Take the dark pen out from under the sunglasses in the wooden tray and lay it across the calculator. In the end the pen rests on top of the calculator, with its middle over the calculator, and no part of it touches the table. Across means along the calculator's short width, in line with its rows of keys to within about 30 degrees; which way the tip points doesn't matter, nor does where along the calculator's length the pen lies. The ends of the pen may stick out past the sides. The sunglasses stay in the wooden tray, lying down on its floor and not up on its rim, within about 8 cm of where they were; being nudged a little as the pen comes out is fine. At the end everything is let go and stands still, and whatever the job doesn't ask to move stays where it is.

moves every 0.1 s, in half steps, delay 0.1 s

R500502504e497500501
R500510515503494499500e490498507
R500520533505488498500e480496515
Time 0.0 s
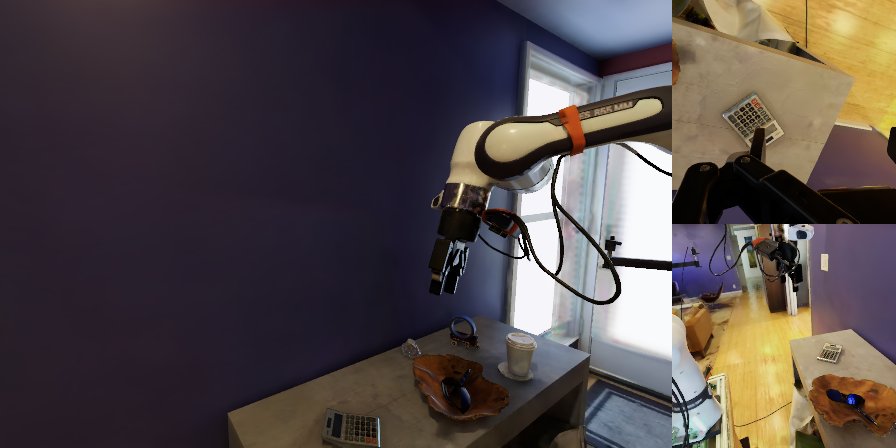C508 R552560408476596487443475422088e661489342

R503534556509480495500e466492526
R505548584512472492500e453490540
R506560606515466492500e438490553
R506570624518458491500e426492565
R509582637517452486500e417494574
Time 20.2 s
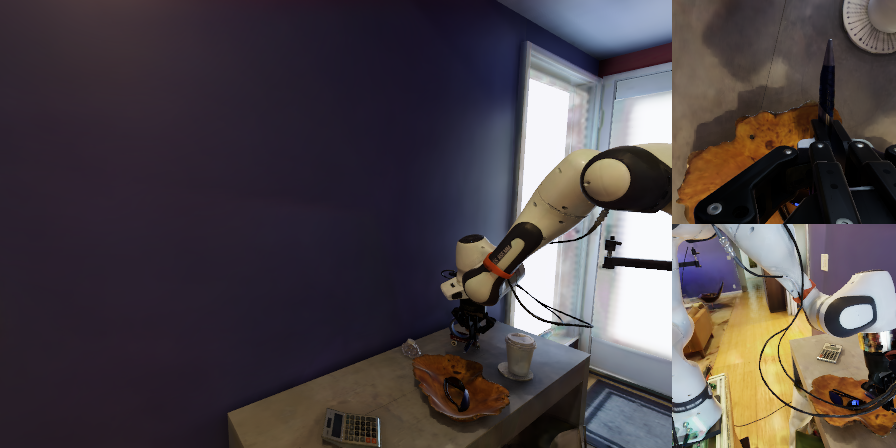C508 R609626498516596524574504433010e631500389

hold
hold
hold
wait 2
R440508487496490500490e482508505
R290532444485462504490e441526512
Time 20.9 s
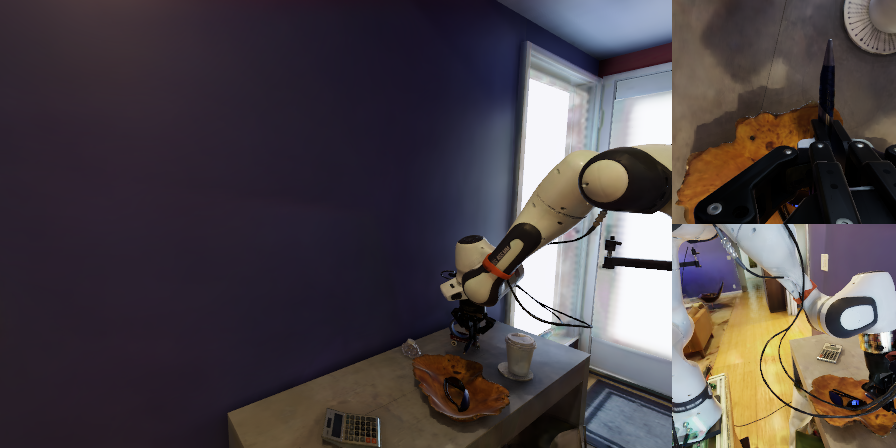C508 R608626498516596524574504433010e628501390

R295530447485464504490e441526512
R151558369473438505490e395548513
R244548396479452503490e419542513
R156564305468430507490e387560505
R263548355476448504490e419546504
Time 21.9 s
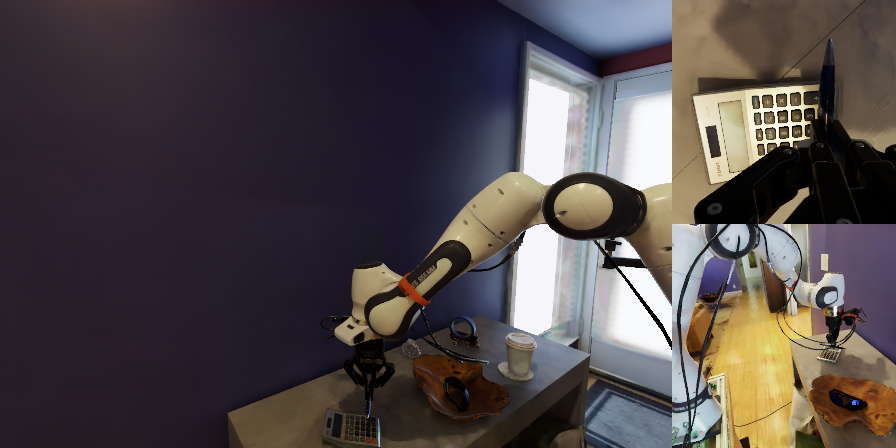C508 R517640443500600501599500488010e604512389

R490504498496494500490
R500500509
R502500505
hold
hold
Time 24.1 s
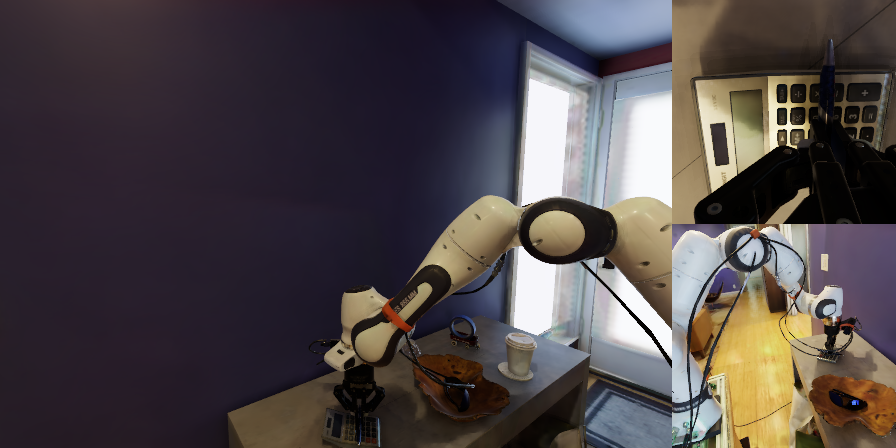C508 R514654442500600499600500491010e595521390

R504502495
R506502496
R506500496
R505498498
R503498497
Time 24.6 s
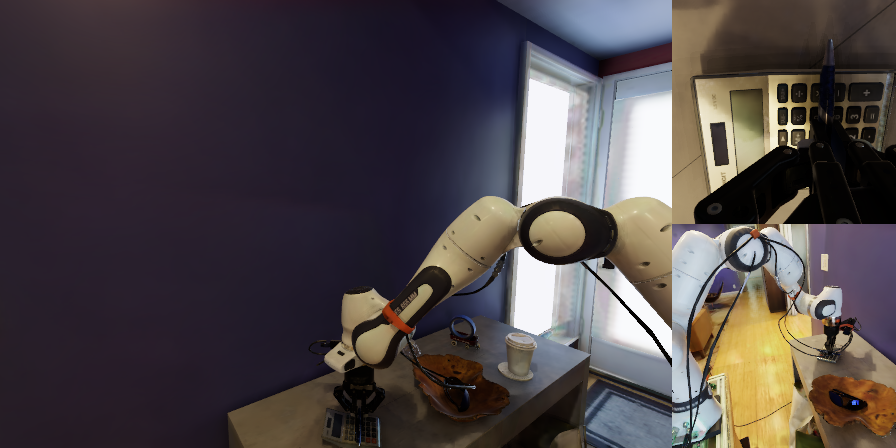C508 R514655442500600499600500491010e595521390

R501496498
R501496498
R501494498
R501494498
R501496498
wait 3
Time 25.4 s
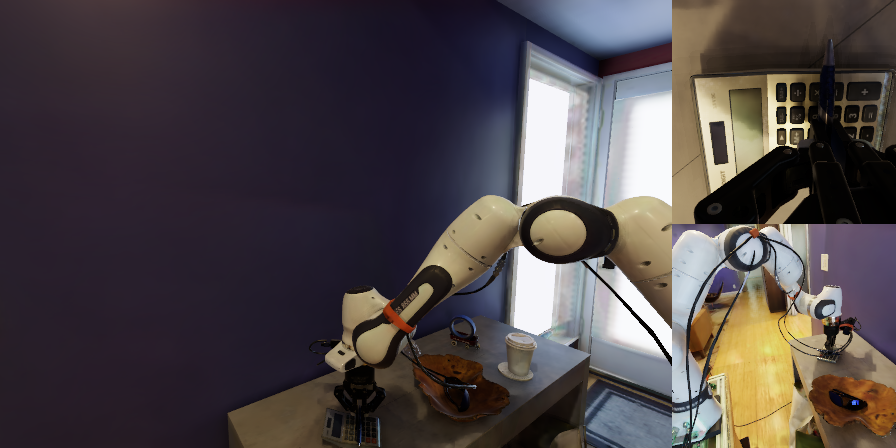C508 R514654442500600499600500491010e595521389

R501500498500500500518
R500500500500500500518
R500500500500500500518
R500500500500500500508
hold
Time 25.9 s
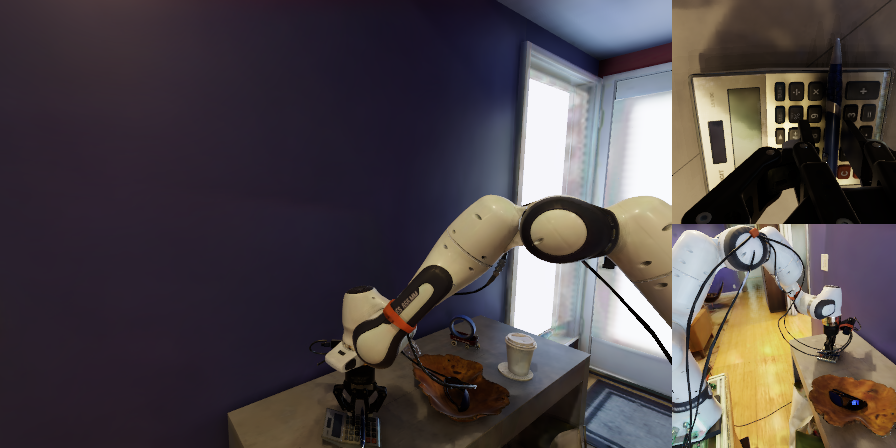C508 R514654441500600499600500491028e596520389

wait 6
R500478500
R500456500
R500414500
R503382497
R507366494
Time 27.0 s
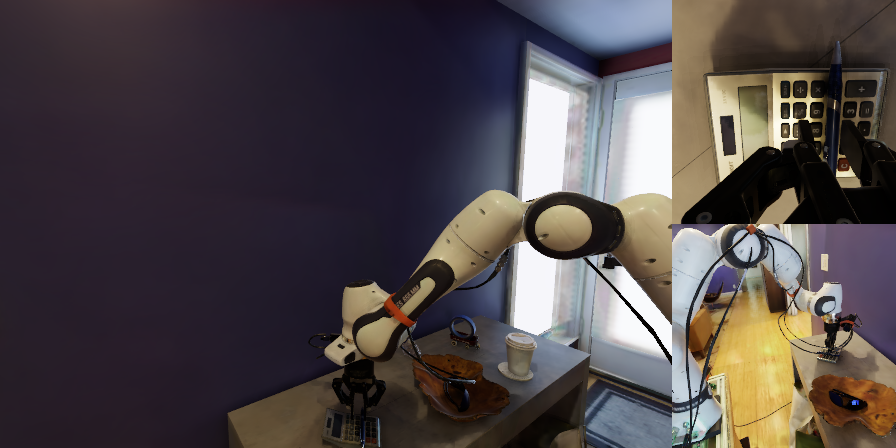C508 R513646443499600500600501491028e598517388

R509364491
R511408490
R511452490
R511488490
R509506491495500496500
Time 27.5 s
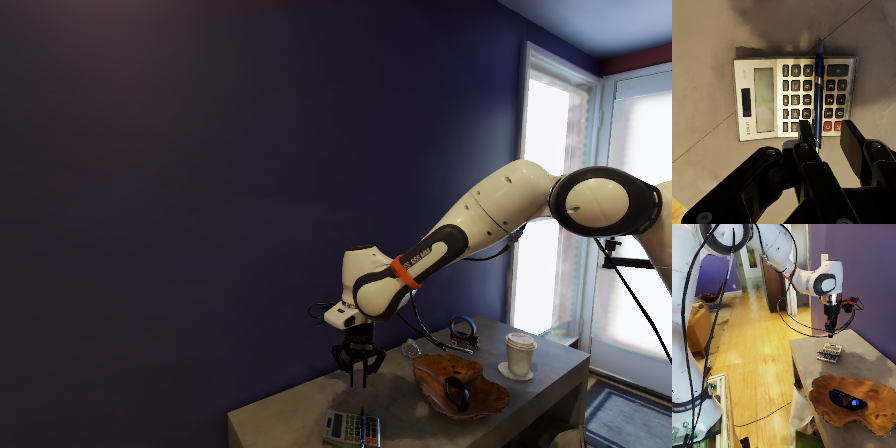C508 R513628442499600501600502491028e604509384

R505510494
R501504498
hold
R496500505
R494500504
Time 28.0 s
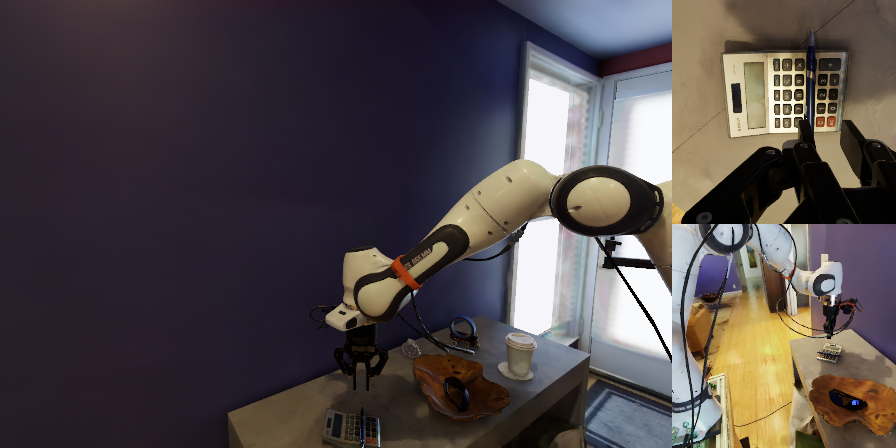C508 R515629441500600499600499491028e604509383

R493500506
R493500506
R495502506
R496502505
R497504501
R500502500
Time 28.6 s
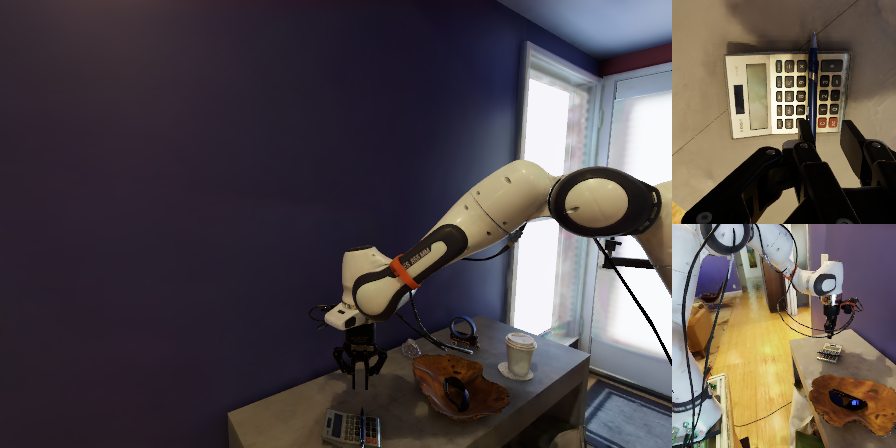C508 R514629442500600499600500490028e604510384

hold
hold
hold
hold
hold
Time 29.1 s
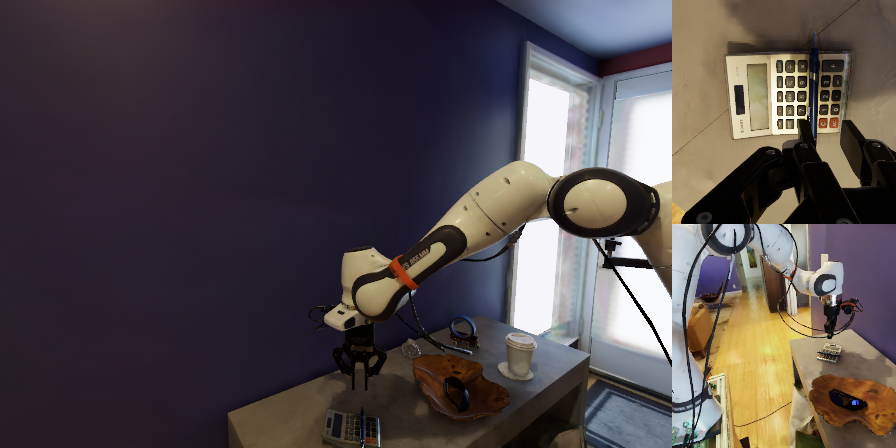C508 R514630441500600499600499491028e603510384

hold
hold
hold
hold
hold
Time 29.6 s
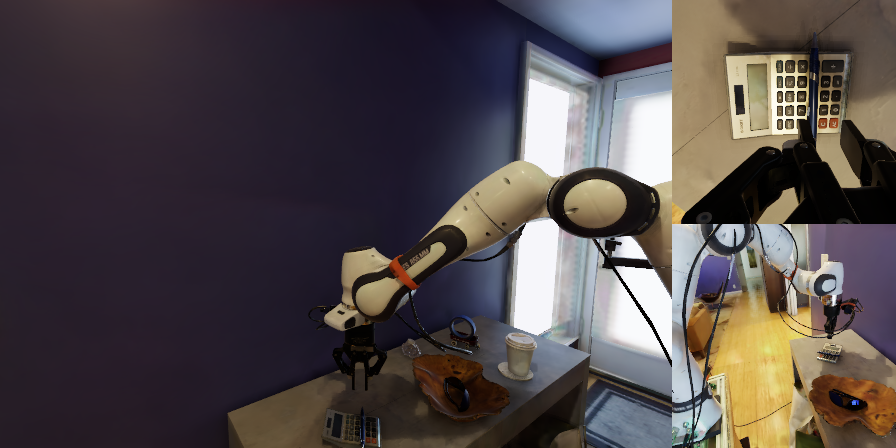C508 R514630441500600499600499491028e603510384

hold
hold
hold
hold
hold
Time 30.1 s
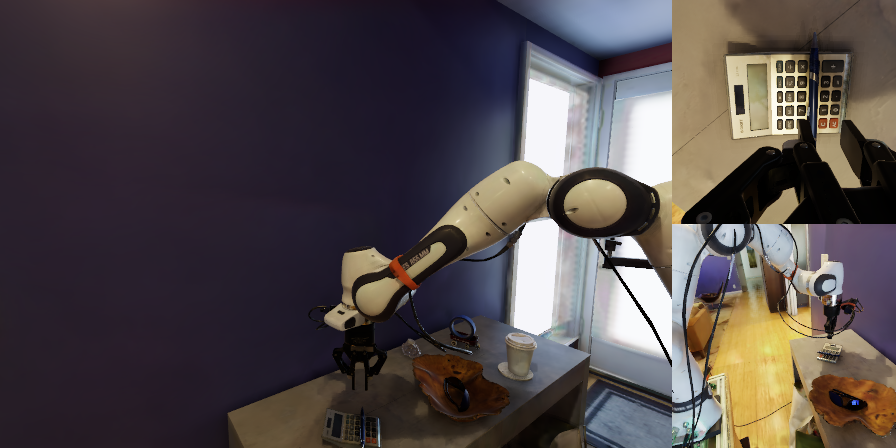C508 R514630442500600499600499491028e603510384

done
